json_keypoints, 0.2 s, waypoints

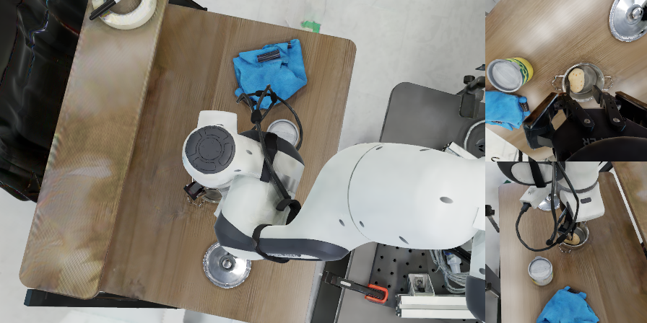R 632 18 62, 0 0 -100, 49 87 0, 46. Camera 551 118 1175, 4 -12 -99, -95 -30 0
{"arm": {"points": [632.1, 18.3, 181.8, 616.4, -10.1, 61.7, 648.6, 47.0, 61.8]}}

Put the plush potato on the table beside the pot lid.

{"arm": {"points": [629.7, 19.2, 174.9, 613.9, -9.2, 54.8, 646.0, 47.7, 54.9]}}
